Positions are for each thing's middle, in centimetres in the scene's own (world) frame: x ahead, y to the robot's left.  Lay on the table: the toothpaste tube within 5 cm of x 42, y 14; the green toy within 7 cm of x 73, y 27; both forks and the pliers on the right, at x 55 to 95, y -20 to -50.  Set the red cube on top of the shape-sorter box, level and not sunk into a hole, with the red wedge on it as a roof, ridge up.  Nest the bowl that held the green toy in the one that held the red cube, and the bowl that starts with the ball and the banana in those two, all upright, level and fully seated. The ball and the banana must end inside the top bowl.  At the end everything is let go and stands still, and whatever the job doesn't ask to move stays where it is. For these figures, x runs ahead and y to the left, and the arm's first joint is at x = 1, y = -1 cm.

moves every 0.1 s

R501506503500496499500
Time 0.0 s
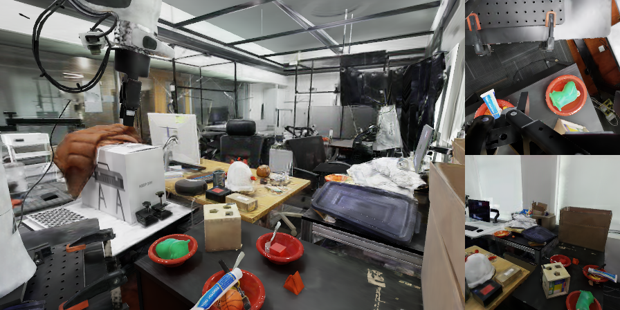C512 R433511389476597502450485585088e354426317

R501513507500492499500
R503527515500483498500
R505539521500476497500
R507555529500466495500
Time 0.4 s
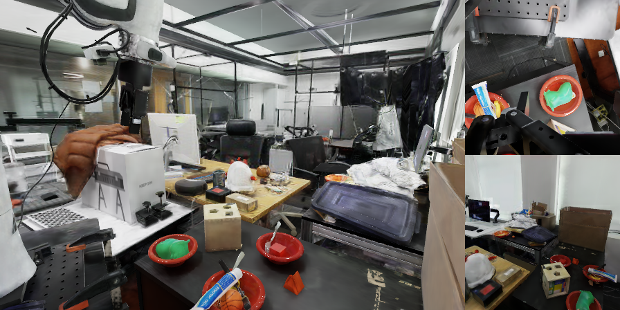C512 R434518393478597501438485577088e358424318

R509566534499459495500
R509575539500454494500
R510580542500451494500
R511583544501449495500
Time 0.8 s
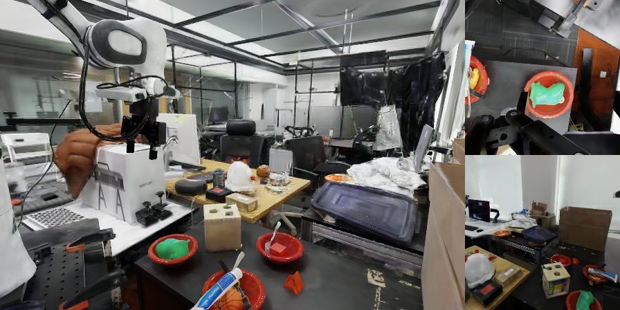C512 R436539405486599494410490542088e373419329

R511583544501448496500
R511584545502448496500
R512584546503448497500
R512583548504449497500
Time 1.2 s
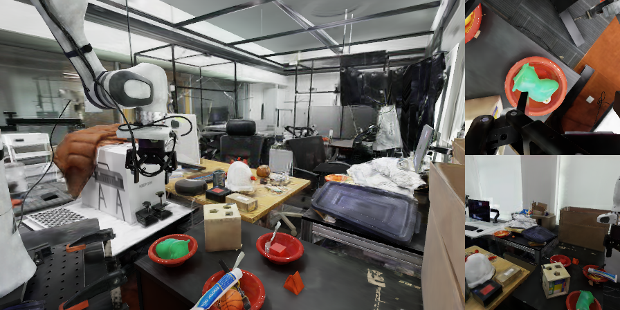C512 R437562416495600493400495492088e391418350

R514583551504449498500
R514583550504451499500
R513583548504453500500
R512576541504461500500
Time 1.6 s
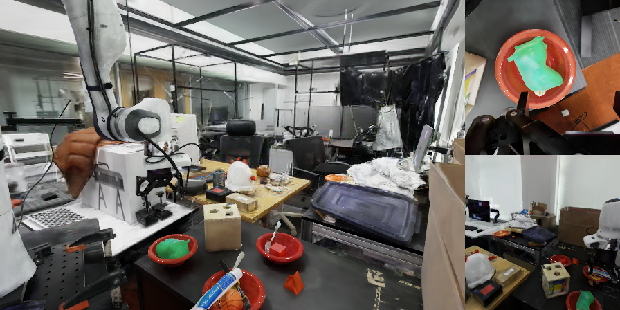C512 R440585428500600496415498447088e407426372

R511568534504467501500
R510553525503477501500
R509539518503484500500
R508522514502490500500
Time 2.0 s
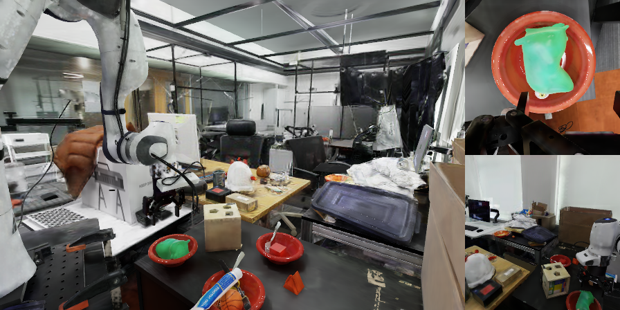C512 R440601433499600498429498429088e417437385

R507510511502494499500
R507502509502496499500
R506499507502497499500
R506498505502497499500
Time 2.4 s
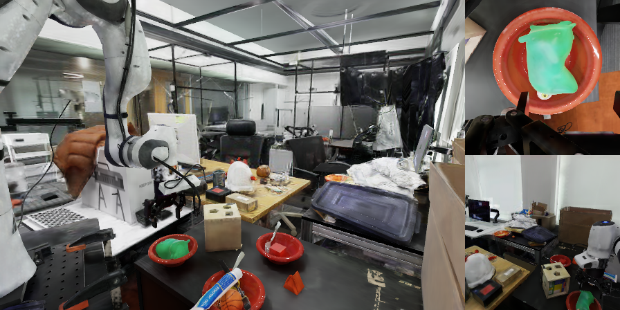C512 R441603434499600499431499427088e418439387

R505498505501497499500
R505499504
R503499502
R502500500
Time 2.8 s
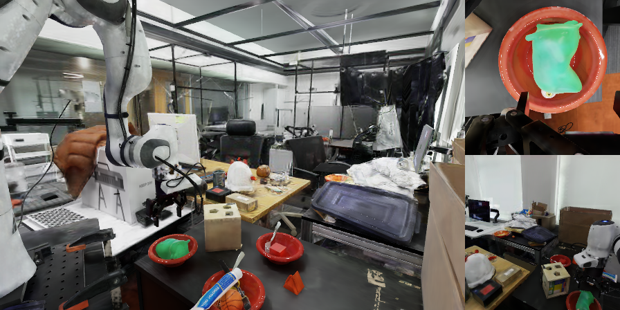C512 R442602436500600500433500426088e418439387

hold
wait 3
R502508500
R505516501
R509530502
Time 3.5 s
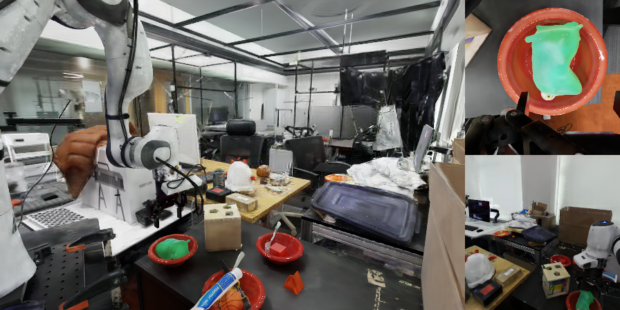C512 R442604435500600499433499426088e419441388

R513543503
R511551502
R508556503
R504552503
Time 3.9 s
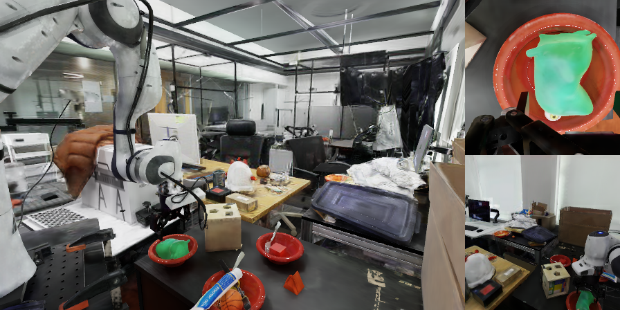C512 R445617435499600499433499426088e425451394

R503546505
R502536505
R503528506
R503516505
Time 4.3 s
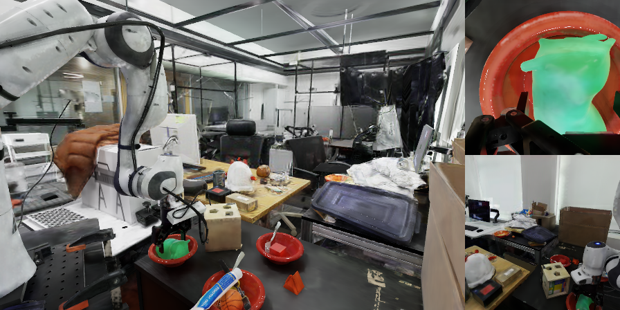C512 R445628435499600499433498426088e428460399

R503508505
R503502504
R502499503
R502499503
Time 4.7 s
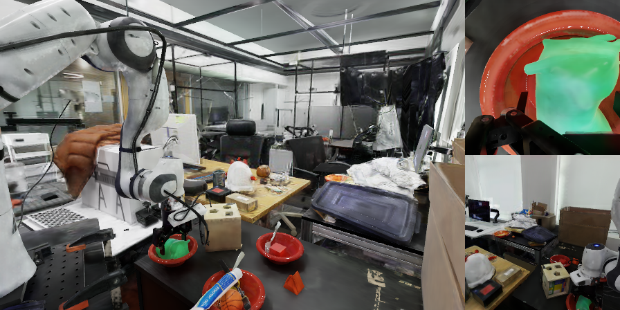C512 R445629435499600499433499426088e428462400

R501499502
hold
hold
hold
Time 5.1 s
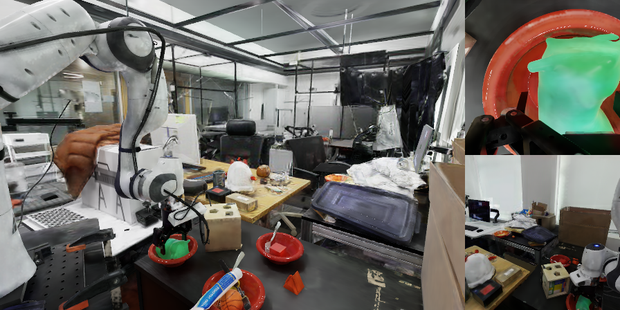C512 R445629436500600499434500425088e427462401

hold
hold
hold
hold
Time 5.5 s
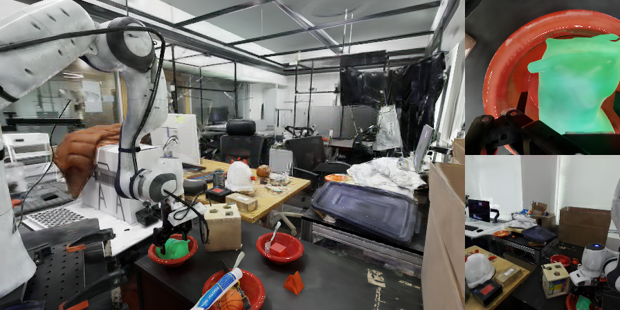C512 R445629436500600499433500426088e427462401

hold
hold
R499499500500499501460
R499499500500499501460
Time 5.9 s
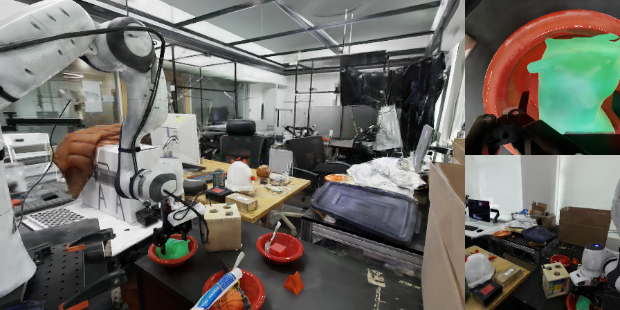C512 R445629436500600499433500426080e427462401

R499499500500499501460
R499500500500499501460
R499500500500499501460
R499500499500499501460
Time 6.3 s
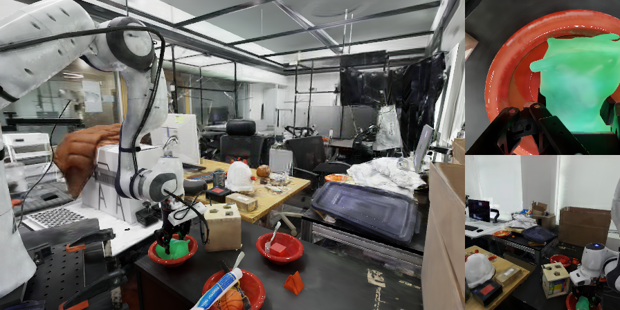C512 R446629436500600500433500426055e427462401

R497493496500499501460
R495486493500499501460
R495472493
R495460493
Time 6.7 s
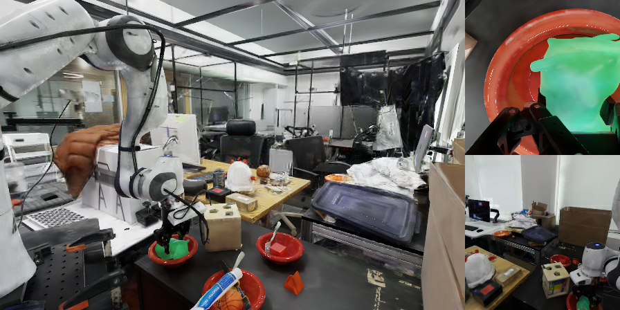C512 R445627436500600500433500426054e427460399

R496443496500506502490
R498430497500512503490
R502421504500525505490
R507417510500535507490
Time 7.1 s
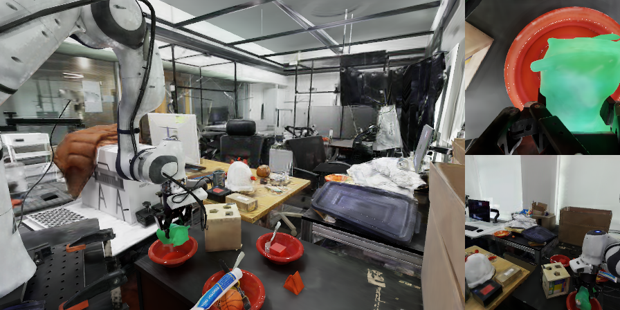C512 R447612439498600502423499436054e426449391

R510426517502543508490
R512438523503546508490
R513455527504548508490
R514469532504549508490
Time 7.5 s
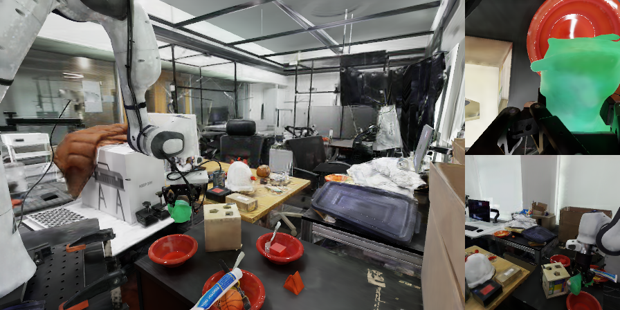C512 R453594446494599508403496476054e423439382

R516479538505550508490
R518485541506550508490
R519490544507550507490
R520494547508550505490
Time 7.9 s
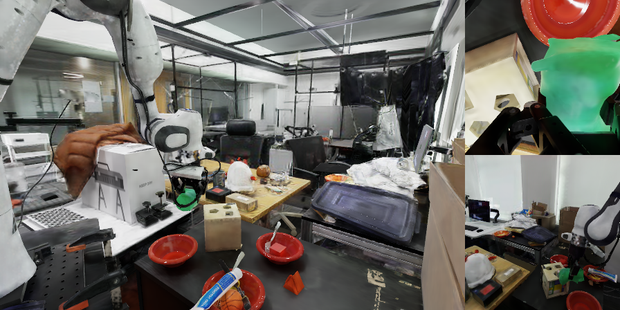C512 R459588457494598518404490525054e422439383

R522497549509550503490
R524499549509550501490
R526500548509550500490
R527500548509549499490
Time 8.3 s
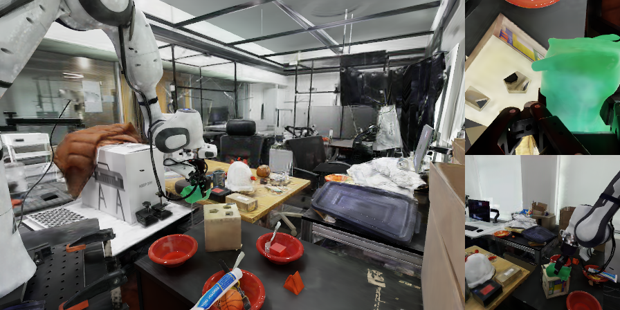C512 R466586470505596527428484567054e419442390

R528499548508549498490
R529498548508549496490
R530497549507550494490
R530497550507550493490
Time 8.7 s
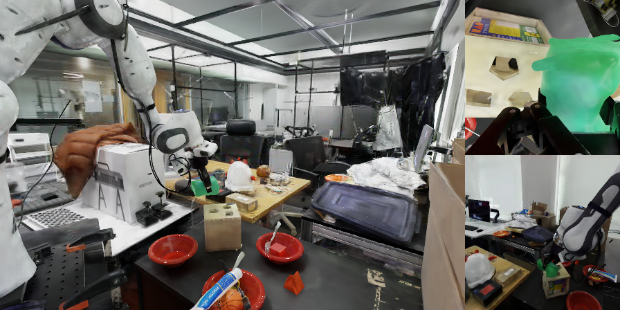C512 R474585481521594527468480593054e407449402

R530497551507549492490
R530498552506548491490
R530511549504545490490
R530523547503542489490
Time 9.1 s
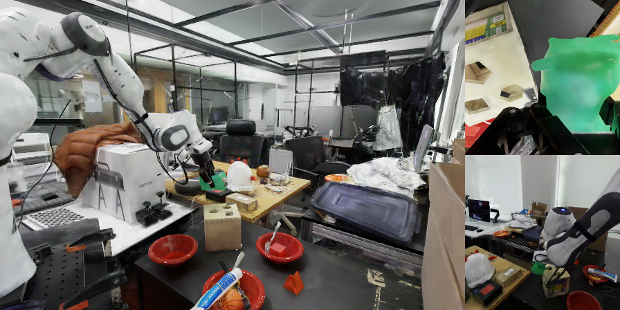C512 R480584492537591516514477596054e388463415

R526544540502534490490
R522561533501527491490
R517570524501519493490
R513571518501514495490
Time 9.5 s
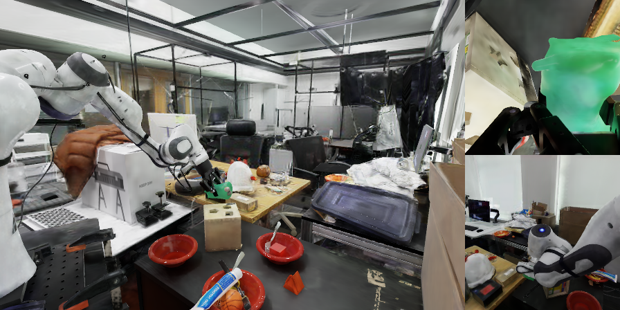C512 R485600498547588504538475589054e383487422

R509567515501509497490
R506561514501506498490
R504555513501505499490
R503552512501504500490
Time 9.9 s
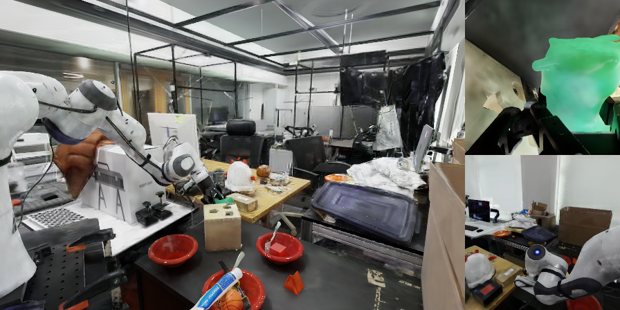C512 R486618499550587501544474586054e387504423

R502542511501503500490
R501534510
R501525510e520522495
R500518509e519515495
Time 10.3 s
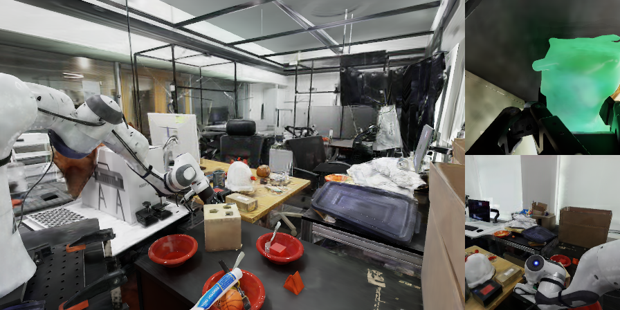C512 R487629500551586501545473585054e391513421

R499511508
R499505508
R498502507
R497502506
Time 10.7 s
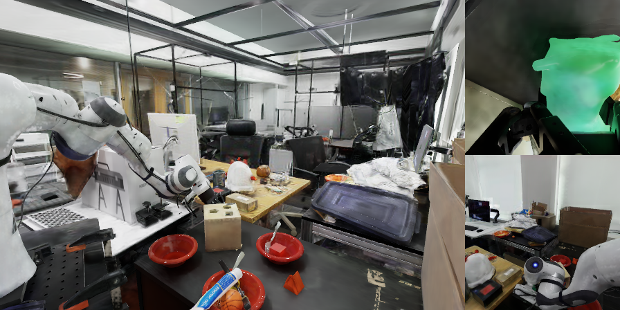C512 R488630501551586501545473585054e394515421

R496502505500501501534
R496502505500501501534
R497502504500501501534
R498502502500500501527
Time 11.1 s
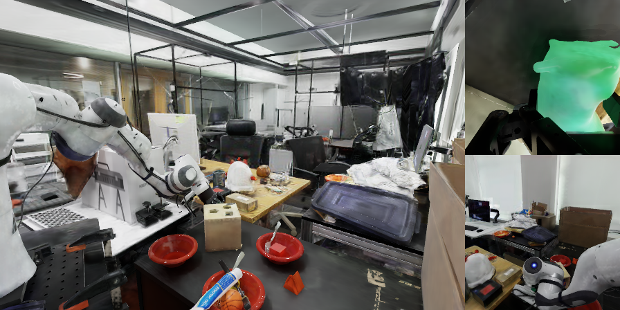C512 R487630502550586501545473585075e394515421

R499502500500500501517
R500501499500500501508
hold
hold
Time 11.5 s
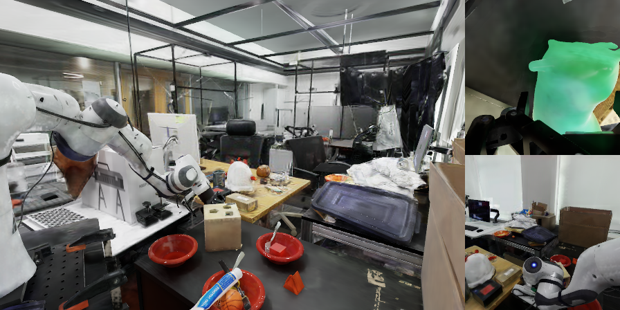C512 R487631502550587501546473585088e394515421

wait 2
R494494497
R490488495
R484477494
R478467493
R477458492
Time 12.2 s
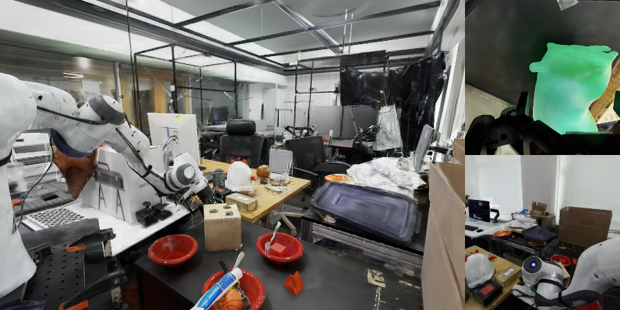C512 R484627503550587501546473585088e392512422

R477453490
R486444487498496502500e478435504
R495437484497493503500e486428501
R511432476495485506494
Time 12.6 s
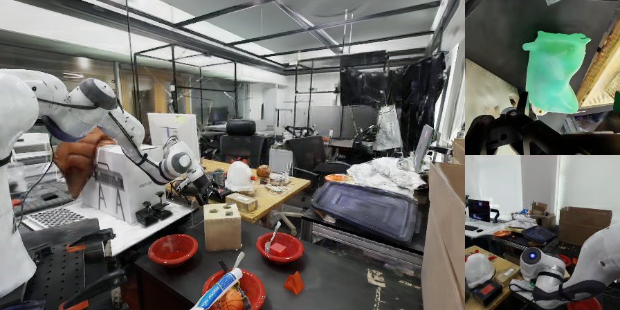C512 R482613504550587502542474587087e388499423

R520430470493479510494
R531443462489471513488
R539456458487466515493
R544474456485462514486
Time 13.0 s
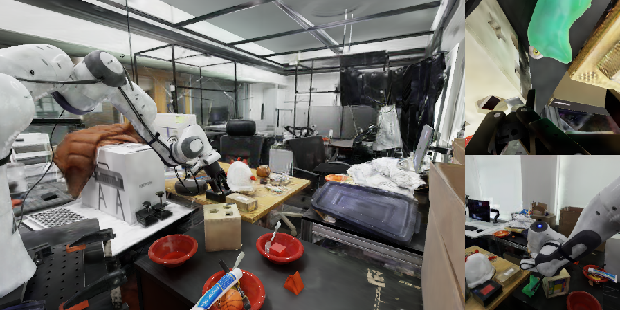C512 R495598496540591503519488597073e399481420

R546488456484461513492
R546499457482460510486
R546505461481459508492
R548507466481458505486
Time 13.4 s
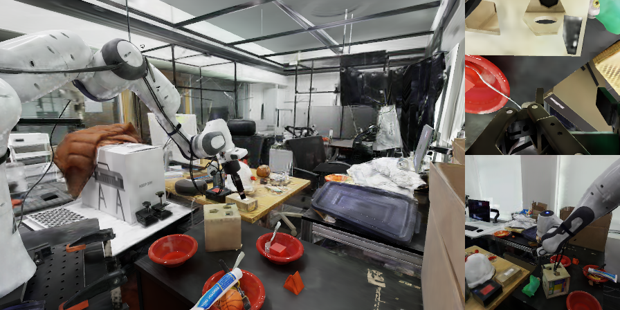C512 R513596482531595500481507598057e417476412

R550509468481458503492
R552512470480458500486
R553517471480458497492
R547523476482462495489
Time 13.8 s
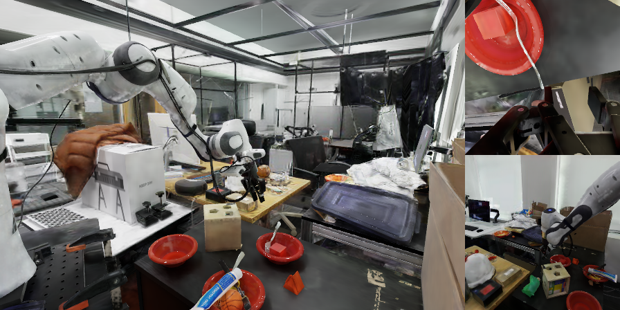C512 R530597470533594494444525579042e429479407

R541527480485465495500
R527527490489473496495
R518526498493479496500
R508519504496486497500
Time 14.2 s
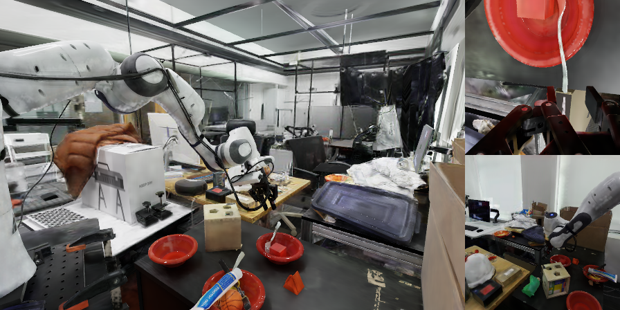C512 R539603464537592491428535560036e434486405

R502513507498491498500
R500508507500494499500
R500505506500496499500
R499504505500497499500
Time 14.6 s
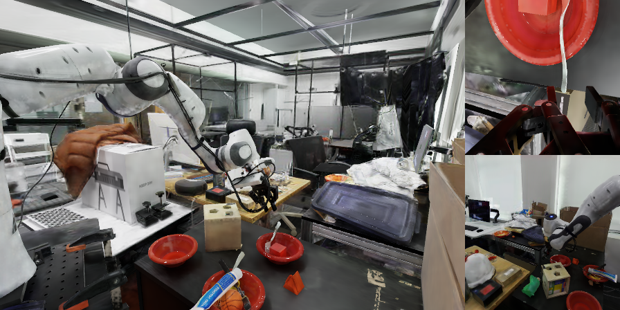C512 R539604465538592491426536557036e434488405

R499505504500497499500
R499506503
R498505502
R498503501
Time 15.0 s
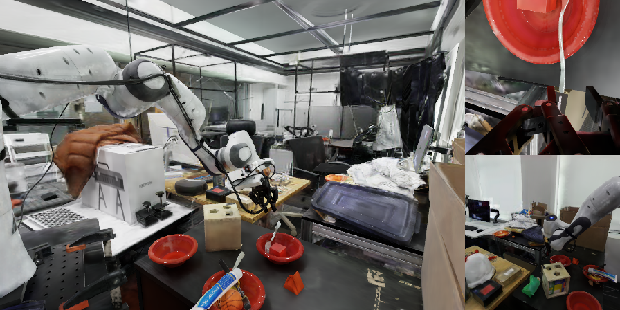C512 R539605466539592492425537555036e434489405

hold
hold
R501498499
R501498499
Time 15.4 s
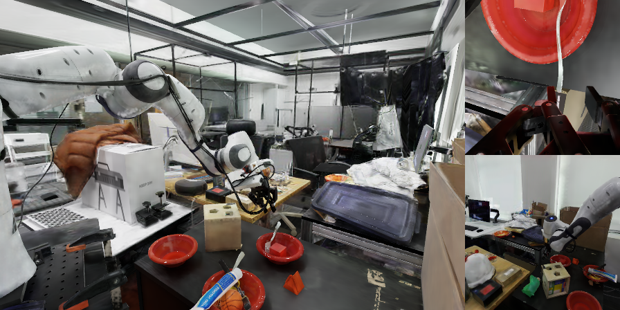C512 R539606466539592493425537555036e434489406

R501498498
R501498498
R501498498
hold
hold
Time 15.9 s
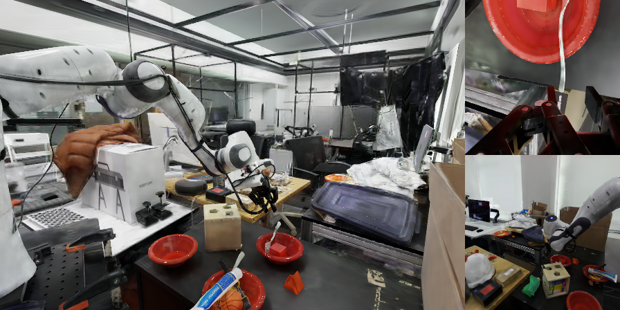C512 R539605466540591492425537555036e434489405

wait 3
R501507499500498501500
R503515498500496501500
R509530497501493501500
R514544496501491500500
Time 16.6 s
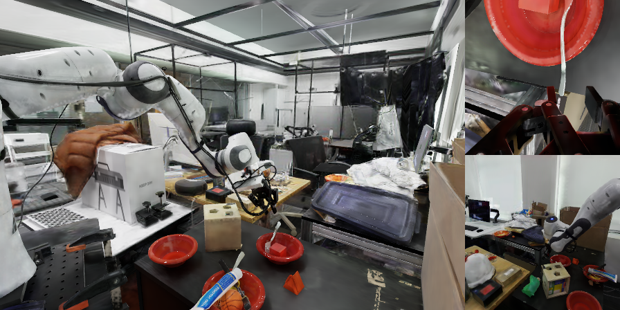C512 R540608465540591492423538551036e435491405

R518548499502493500500
R519547501502495500500
R517538505503497500500
R515530508503498500500
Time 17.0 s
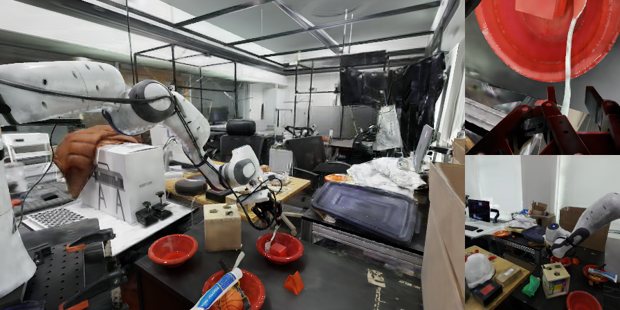C512 R544620463540591494421538548036e438502402

R511520508503499500500
R507512507
R504507505
R502505504
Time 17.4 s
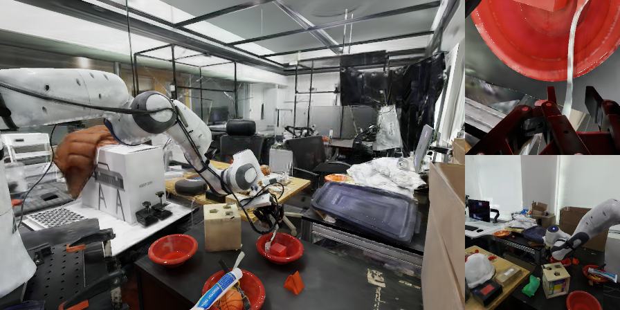C512 R546623464542591496421539547036e439508401

R502504502
R501505501
R501505500
R501505500
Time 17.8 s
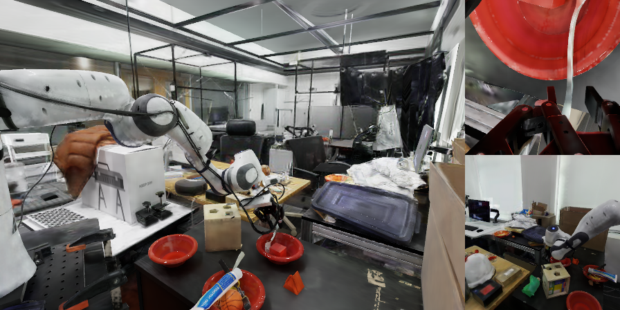C512 R546623464540591496421537548036e440509400

R500503500
hold
hold
R499499501
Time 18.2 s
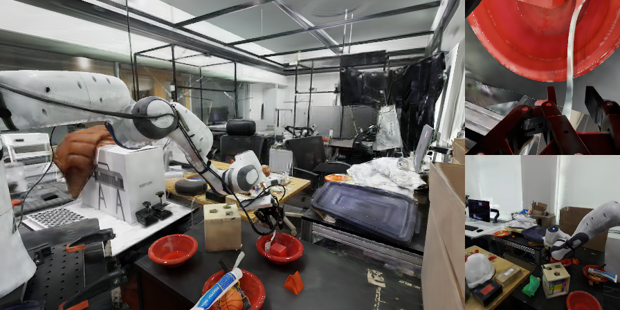C512 R546624465540592497420537548036e440511399

hold
hold
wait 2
R499499499500500500464
R499499499500500500464
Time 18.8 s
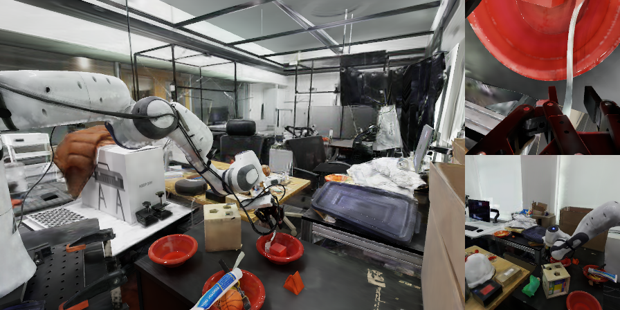C512 R546624465540592497420537548029e440511399

R499499499500500500466
R499500499500500500477
R499500499500500500487
hold
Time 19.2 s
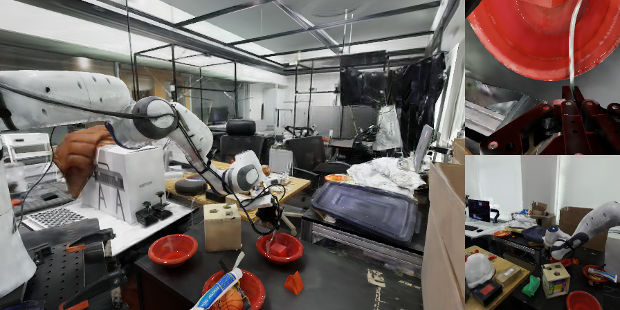C512 R546624465540592497420537548004e440510399

R497493498
R495487496
R494476496
R494465495
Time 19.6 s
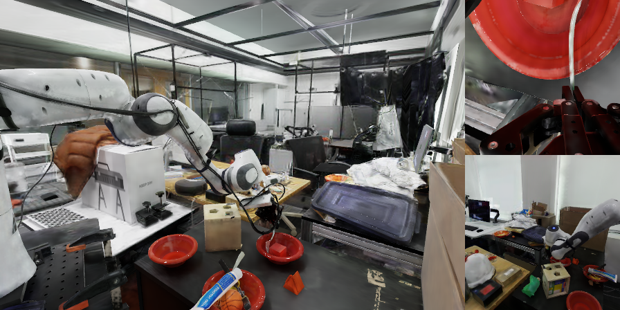C512 R546622465540592497420537548004e440507400

R495459495
R495457494498499501496
R498466486497497501496
R500477477496495502496
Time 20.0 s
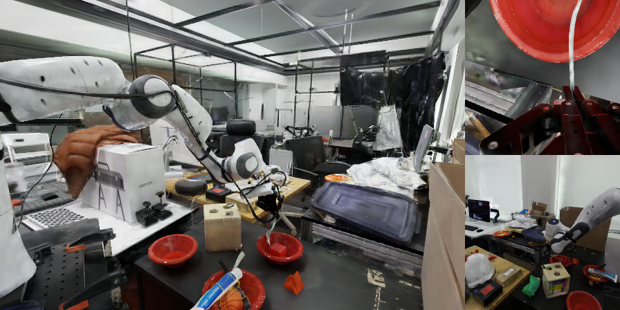C512 R546611465540592497419537546004e439497401

R506490460494493502496
R512498447493491503496
R520506432493488502496
R525510422492486502496
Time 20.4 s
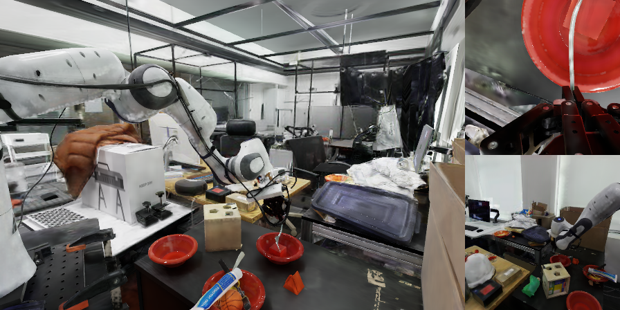C512 R551612449538592493415538536004e443492398

R527512416492485502496
R527513415492484502496
R526512418492484502496
R526512420492483501496
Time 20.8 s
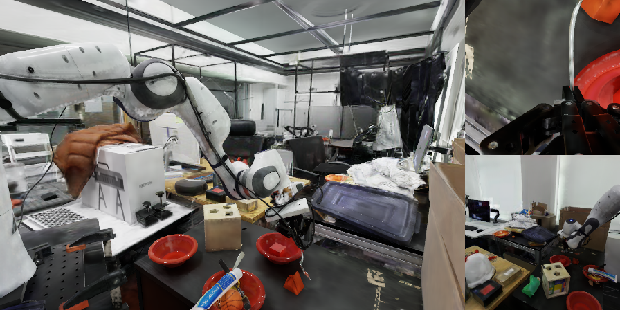C512 R560618422537592490410538519004e451492388

R526512422492483501496
R527513424492483500496
R526517429493484500496
R526521434493485499496
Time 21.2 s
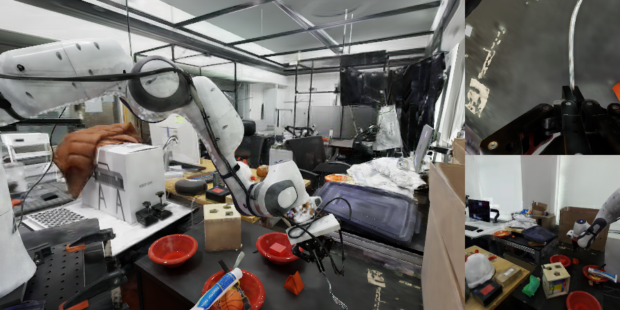C512 R567622397536592487407537502004e457493377

R522526450495487498496
R521530464496489498496
R517529484498492497496
R514527498499494497496
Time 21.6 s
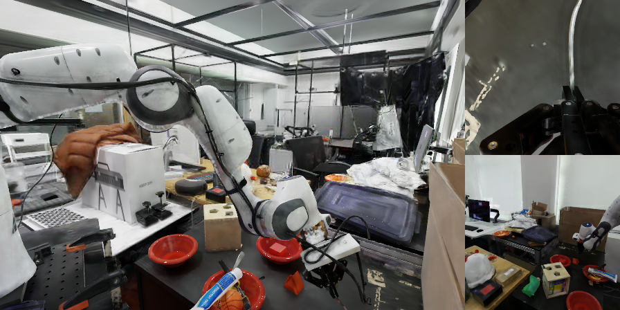C512 R570630383536592485407536492004e460499370

R512523506500496497496
R511519508501497497496
R512513506501498497496
R512507503501498497496
